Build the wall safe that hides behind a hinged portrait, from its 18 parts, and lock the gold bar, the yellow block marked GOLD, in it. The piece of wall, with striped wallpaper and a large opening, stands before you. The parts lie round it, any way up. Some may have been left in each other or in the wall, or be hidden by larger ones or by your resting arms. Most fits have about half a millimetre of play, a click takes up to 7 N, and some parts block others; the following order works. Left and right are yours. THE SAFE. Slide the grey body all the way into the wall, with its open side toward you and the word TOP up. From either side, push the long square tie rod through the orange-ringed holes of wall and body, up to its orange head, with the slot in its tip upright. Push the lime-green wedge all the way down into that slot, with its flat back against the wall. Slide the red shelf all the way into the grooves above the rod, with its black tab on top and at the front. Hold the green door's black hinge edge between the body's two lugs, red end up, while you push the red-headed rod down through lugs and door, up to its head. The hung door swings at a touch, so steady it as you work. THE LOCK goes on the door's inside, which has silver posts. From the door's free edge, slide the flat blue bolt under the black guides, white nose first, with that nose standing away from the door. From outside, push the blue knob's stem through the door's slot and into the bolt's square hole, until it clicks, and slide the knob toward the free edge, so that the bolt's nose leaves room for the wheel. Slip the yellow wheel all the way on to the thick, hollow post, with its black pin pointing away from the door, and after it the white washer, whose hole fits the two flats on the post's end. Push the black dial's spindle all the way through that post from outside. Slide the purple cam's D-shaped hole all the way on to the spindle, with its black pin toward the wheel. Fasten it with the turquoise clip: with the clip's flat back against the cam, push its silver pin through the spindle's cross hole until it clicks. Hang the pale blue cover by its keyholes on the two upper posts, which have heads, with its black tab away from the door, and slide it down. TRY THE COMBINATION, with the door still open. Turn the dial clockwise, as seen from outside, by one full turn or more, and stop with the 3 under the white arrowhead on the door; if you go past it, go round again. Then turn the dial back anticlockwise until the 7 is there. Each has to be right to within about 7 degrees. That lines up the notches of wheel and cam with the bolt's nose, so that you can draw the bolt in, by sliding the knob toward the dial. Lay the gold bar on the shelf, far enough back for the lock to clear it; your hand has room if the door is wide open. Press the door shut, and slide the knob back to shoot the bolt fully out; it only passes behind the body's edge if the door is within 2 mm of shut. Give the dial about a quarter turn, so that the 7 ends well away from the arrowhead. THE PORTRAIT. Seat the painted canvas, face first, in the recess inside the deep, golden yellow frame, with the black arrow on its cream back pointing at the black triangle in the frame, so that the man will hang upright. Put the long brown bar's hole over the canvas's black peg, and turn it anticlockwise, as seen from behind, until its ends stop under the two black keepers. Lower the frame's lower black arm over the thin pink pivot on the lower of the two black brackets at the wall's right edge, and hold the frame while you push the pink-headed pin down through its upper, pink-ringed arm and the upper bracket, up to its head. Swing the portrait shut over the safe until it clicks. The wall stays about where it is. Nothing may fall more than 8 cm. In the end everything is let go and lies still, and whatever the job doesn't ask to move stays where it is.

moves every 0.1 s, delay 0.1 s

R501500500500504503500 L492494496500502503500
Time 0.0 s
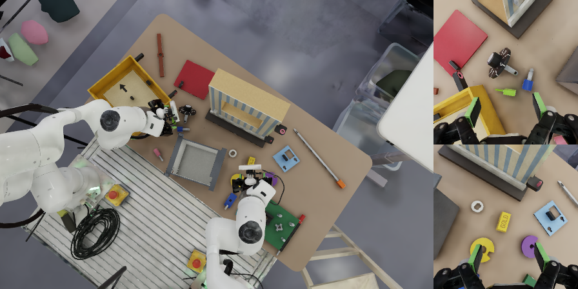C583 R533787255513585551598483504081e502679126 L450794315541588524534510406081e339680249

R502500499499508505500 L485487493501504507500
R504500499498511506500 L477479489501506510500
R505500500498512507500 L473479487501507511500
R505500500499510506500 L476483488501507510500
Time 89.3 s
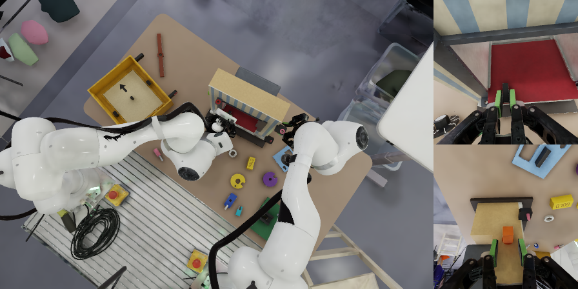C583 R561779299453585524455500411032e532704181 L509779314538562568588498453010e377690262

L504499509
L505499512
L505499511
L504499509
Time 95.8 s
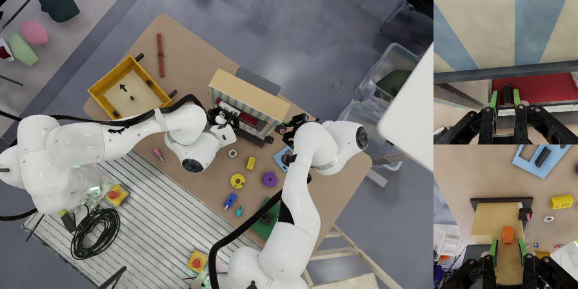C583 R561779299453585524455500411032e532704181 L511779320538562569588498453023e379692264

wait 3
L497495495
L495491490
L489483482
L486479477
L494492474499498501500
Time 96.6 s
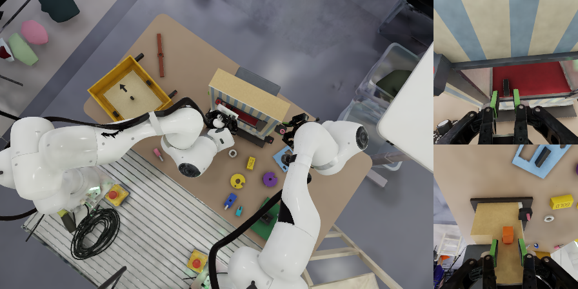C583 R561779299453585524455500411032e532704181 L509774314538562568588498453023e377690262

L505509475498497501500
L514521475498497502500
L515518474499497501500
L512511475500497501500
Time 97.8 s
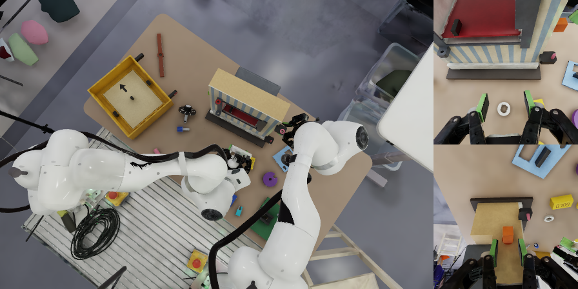C583 R561779299453585524455500411032e532704181 L520789280529567568592498462058e392699255

L513515475500497501500
L513516475500497501500
L513515476499497500500
L513514478499497501500
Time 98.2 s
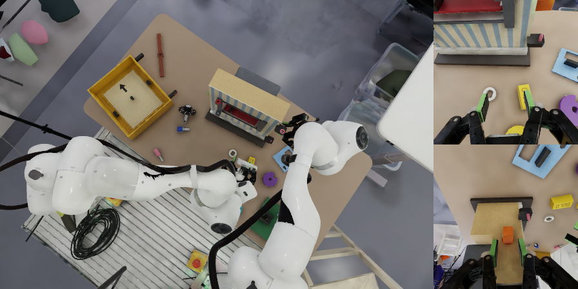C583 R561779299453585524455500411032e532704181 L525796269526569568594499466058e400706251

L508509486
L507508491500498501500
L506509494499498500500
L507511493499497501500
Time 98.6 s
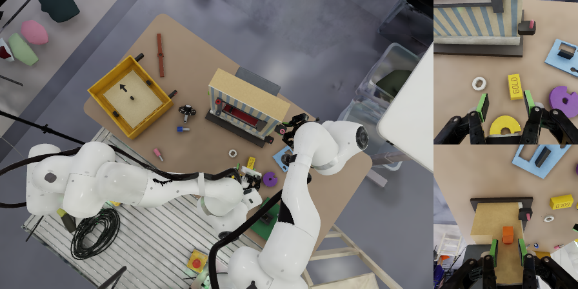C583 R561779299453585524455500411032e532704181 L528801263523570568595499468058e405712248

L506509493
L505506495
L504505496500499500500
L503505498
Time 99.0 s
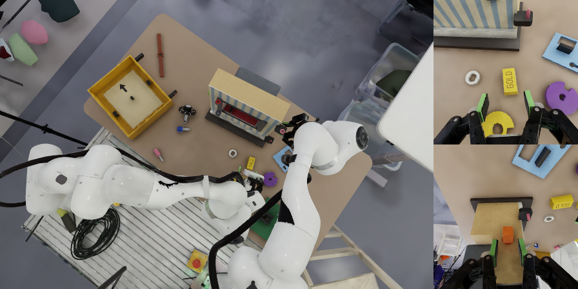C583 R561779299453585524455500411032e532704181 L530804260521571568596500470058e408716247

L504505497500498501500
L503505496
L504504497
L502501499
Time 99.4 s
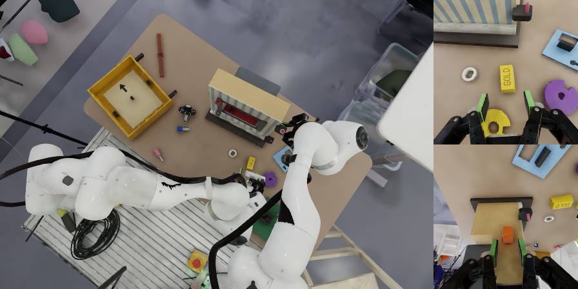C583 R561779299453585524455500411032e532704181 L531806259519571568596500472058e410719246

hold
hold
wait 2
L502508506
L505516513
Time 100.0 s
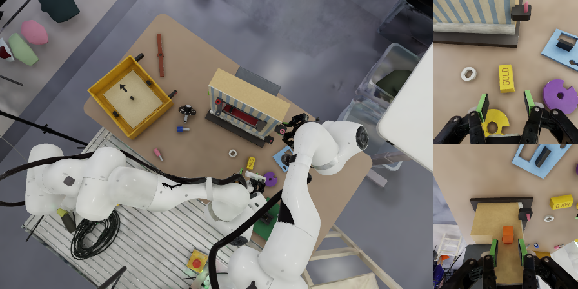C583 R561779299453585524455500411032e532704181 L531807259519571568596501472058e410720246

L506517514
L505512511
L503502503501500499460
L502500500501500499460
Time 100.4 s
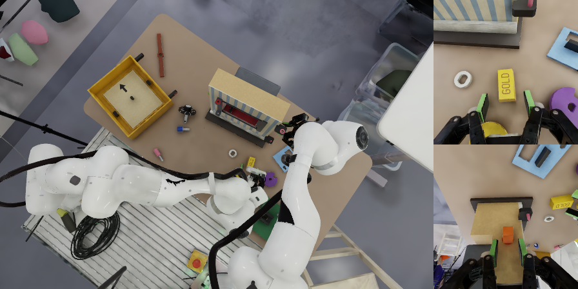C583 R561779299453585524455500411032e532704181 L533812264519571568596501473056e412723247

L501500500500500499460
L500500501500500500460
L501500501500500500463
L501500500500500500471
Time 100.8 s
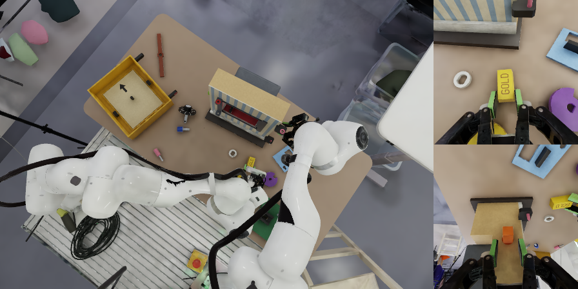C583 R561779299453585524455500411032e532704181 L533812264519571568596500473028e412723247

L501500500500500500472
L500500500500500500472
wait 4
L500495500
L500490500
L499476500
L499467500
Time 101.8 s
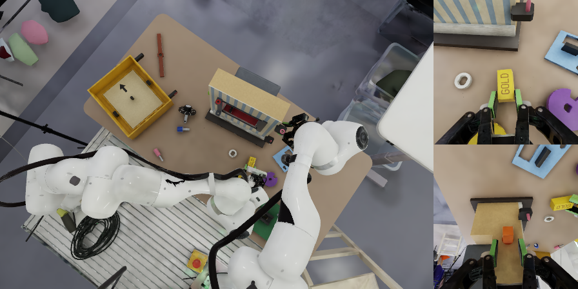C583 R561779299453585524455500411032e532704181 L533809264519571568596500473028e411722247

L499477500
L499494500
L499506500
hold
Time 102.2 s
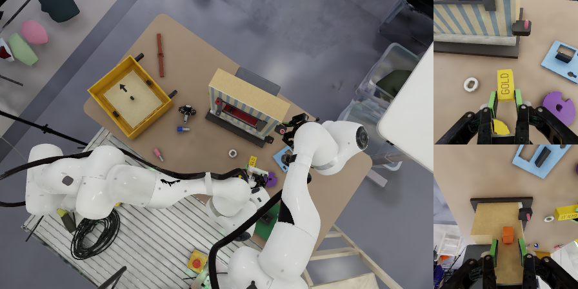C583 R561779299453585524455500411032e532704181 L533803263519571568596501473028e410719247

L500497501
hold
hold
hold
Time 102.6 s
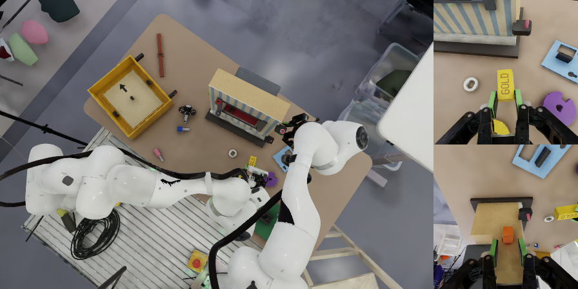C583 R561779299453585524455500411032e532704181 L533802264519571568596500473028e409718247

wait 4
L494492508503502499490
L488483517506504497490
L478472526507505496490
L473469530507505497490
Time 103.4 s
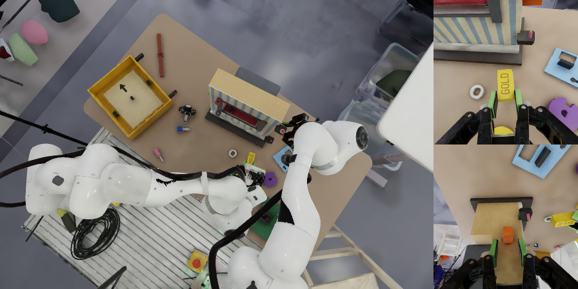C583 R561779299453585524455500411032e532704181 L530797268523566571595500470028e405713248

L472468532507505497490
L474469530507505497490
L475469531507505496490
L476468533508505496490
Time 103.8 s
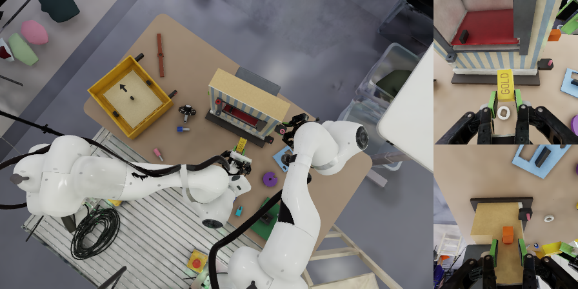C583 R561779299453585524455500411032e532704181 L519783282531558576593499463028e391698251

L484479526507505497490
L493490516505504498490
L500496509503503498490
L500494509503502498490
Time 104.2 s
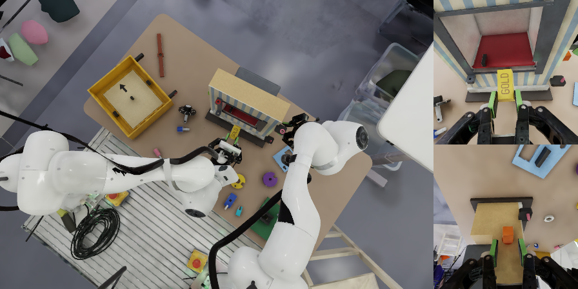C583 R561779299453585524455500411032e532704181 L513776292537550578591499458028e381692253

L499493509503502499490
L499495507503502499490
L499497505
L499496506502501499490
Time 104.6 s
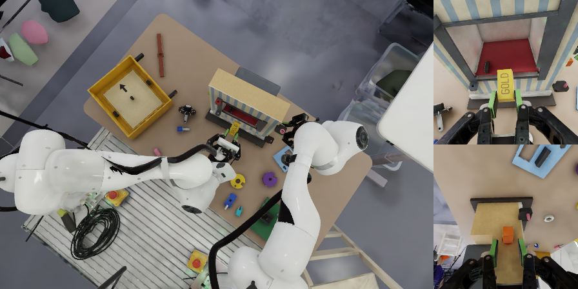C583 R561779299453585524455500411032e532704181 L512774295540547579590499456028e380691253

L499495506
L500496504502501499490
L501498502
hold
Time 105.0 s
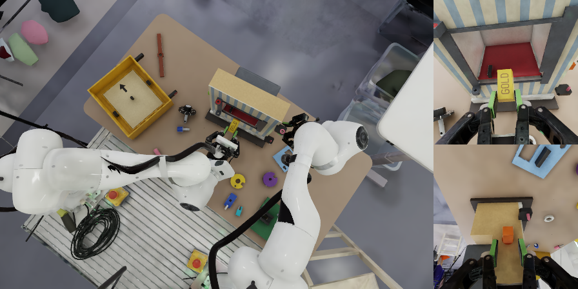C583 R561779299453585524455500411032e532704181 L512772297541545580589499455028e379690254

hold
hold
hold
L507501509
L512502519
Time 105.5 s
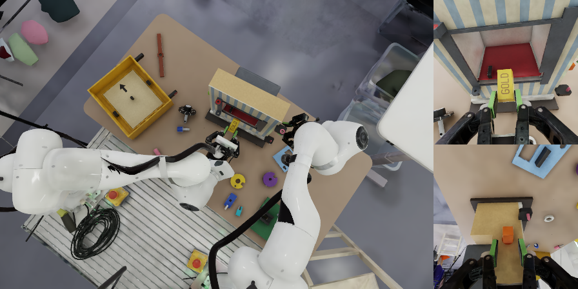C583 R561779299453585524455500411032e532704181 L512772298541544580589499455028e379690254

L515504526
L514503524
L513502521
L514502522
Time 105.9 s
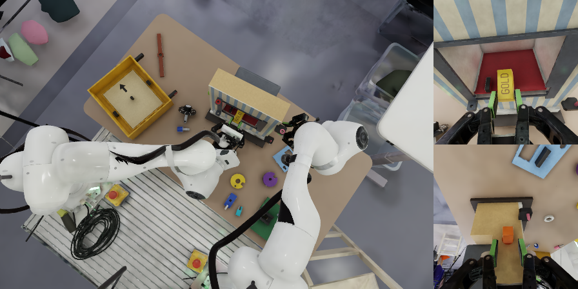C583 R561779299453585524455500411032e532704181 L517773307541544580589499455028e384693257

L514503523
L514502522
L509501512
L508501511
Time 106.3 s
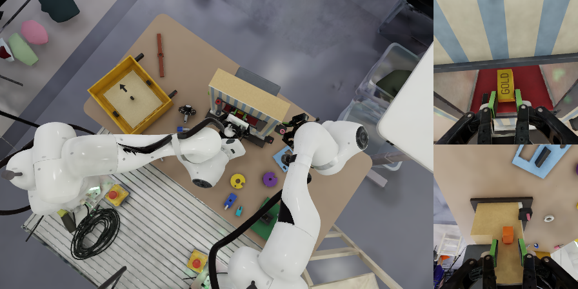C583 R561779299453585524455500411032e532704181 L522774317541544580589499455028e388697260

L507501511
L508501514
L506502510
L505501506
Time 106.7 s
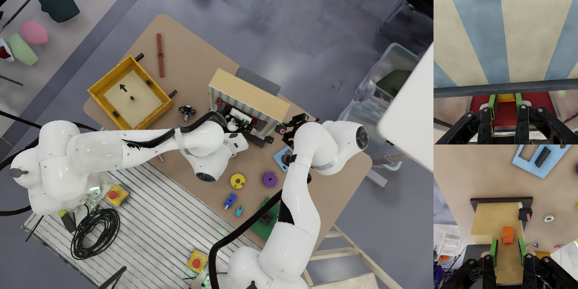C583 R561779299453585524455500411032e532704181 L524775321541544580589499455028e390699261

L505501505
L504501504
L503502505
L503501505
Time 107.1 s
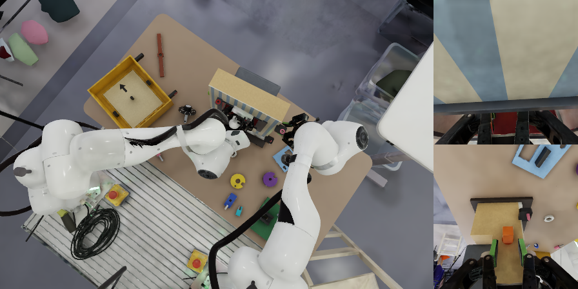C583 R561779299453585524455500411032e532704181 L526776323541544580589499455028e392700262

L503501505
L503503502
L501504500
L501503500
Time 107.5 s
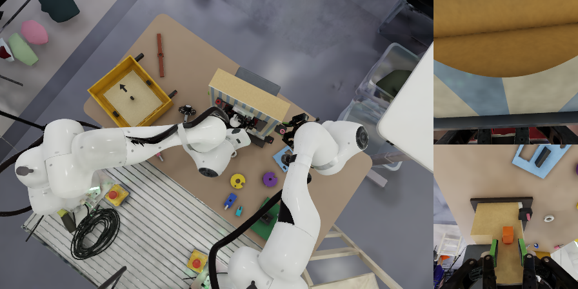C583 R561779299453585524455500411032e532704181 L526777325541544580589499455028e392701263

hold
hold
hold
L501500500500500501514
L501500500500500501508
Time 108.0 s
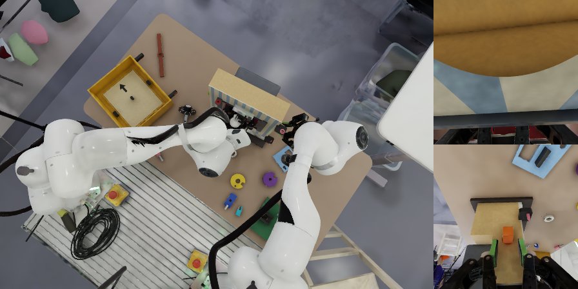C583 R561779299453585524455500411032e532704181 L527777325541544580589500454028e393701263

L500500500500500500508
hold
hold
hold
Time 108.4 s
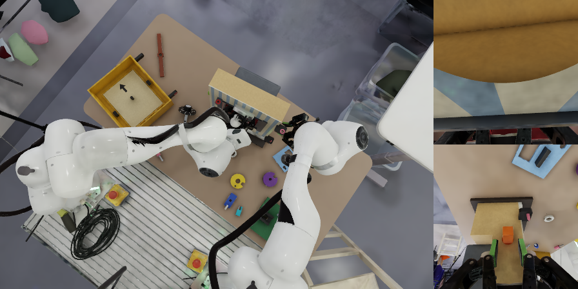C583 R561779299453585524455500411032e532704181 L527777325541544580589500454036e393701263

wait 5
L498498495
L496496491
L491491484
L489489482
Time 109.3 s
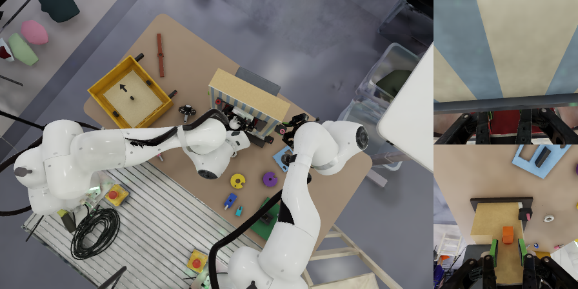C583 R561779299453585524455500411032e532704181 L526775322541544580589500454036e391700262

L490491483
L492494487
L494497490
L494496491
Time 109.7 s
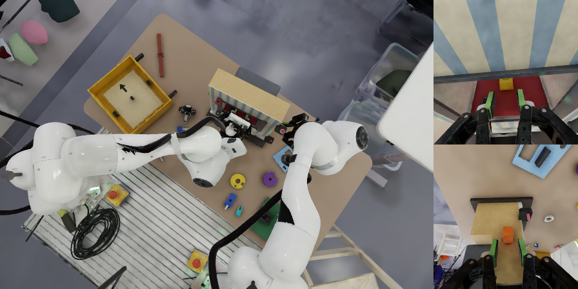C583 R561779299453585524455500411032e532704181 L522772316541544580589500454036e387696259

L495496492
L496497493
L497498494
L496497494
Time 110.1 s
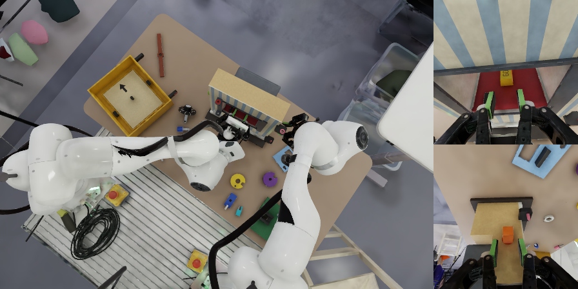C583 R561779299453585524455500411032e532704181 L521770313541544580589500454036e385694258

L496497494
L497498496
L499500498
hold
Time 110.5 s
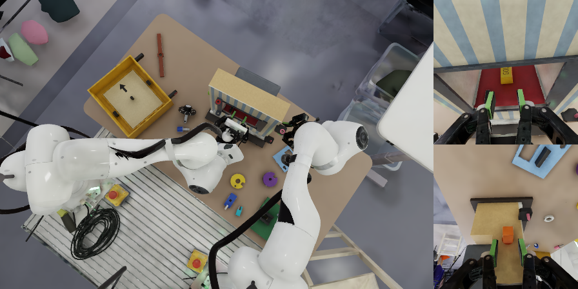C583 R561779299453585524455500411032e532704181 L520769311541544580589500454036e384693257

hold
hold
R498499490498501496500
R495499480495502492500
R493500469494502490500
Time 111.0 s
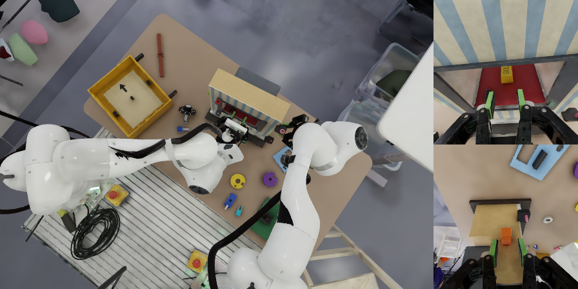C583 R561779296456587522454499411032e531702179 L519769311541544580589500454036e384693257

R494503466495502491500
R499507464495502492500
R498506464496502492540
R496505465496502492540
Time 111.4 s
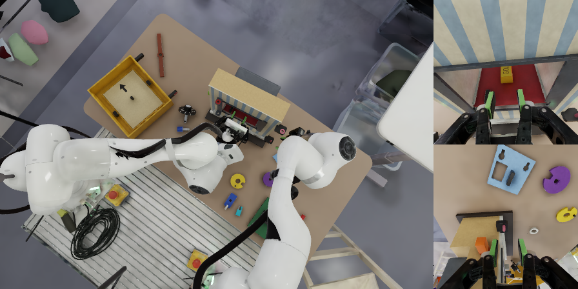C583 R559780282468593516452498413034e523692169 L520769311541544580589500454036e384694258

R497506464496502493537
R498506465496501493528
R498507466497501493520
R496507466497502494511
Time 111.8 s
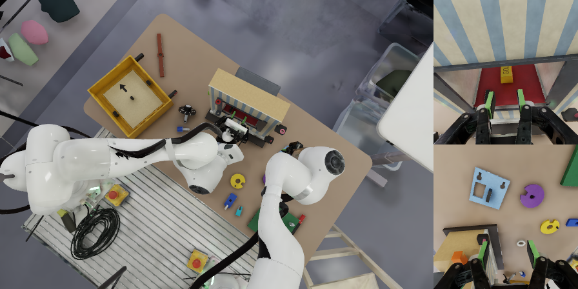C583 R558782267478597510450498414065e518686159 L520769311541544580589500454036e384694258

R495507465497502494500
R496507465496501494500
R495507466496501493500
R495508467497501493500
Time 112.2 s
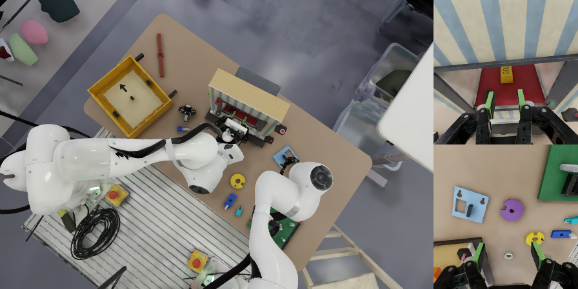C583 R556785253486599505448497415072e514681147 L520769311541544580589500454036e384694258

R494508467497501493500
R493508466497501494500
R493508467496502493500
R493509467496502493500
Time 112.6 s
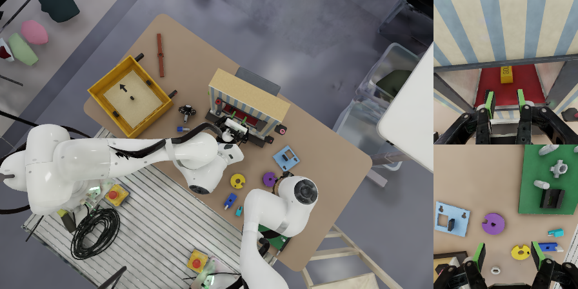C583 R553788238495600500446497416072e510679137 L520769311541544580589500454036e384694258

R493509467496501492500
R494510467496501492500
R494510470496502491500
R494509475496502492500
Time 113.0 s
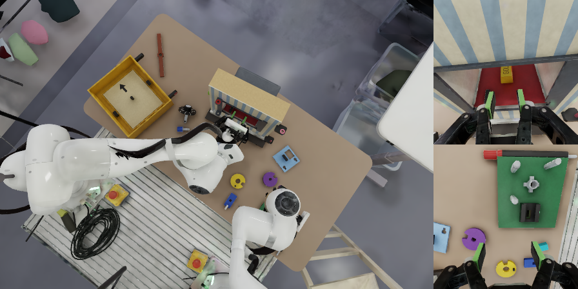C583 R550792224505600493444497417072e506679127 L520769311541544580589500454036e384694258

R495507481497501494500
R498506485497501495500
R500507488497501494500
R499507491497501494500
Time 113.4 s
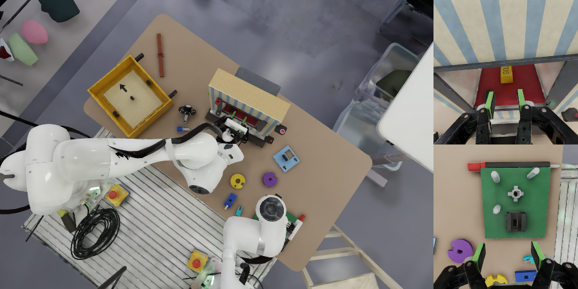C583 R548795216514598488442498419072e504679123 L520769311541544580589500454036e384694258

R499505493498501496500
R500503494498500497500
R501503494498500497500
R500504495498501496500
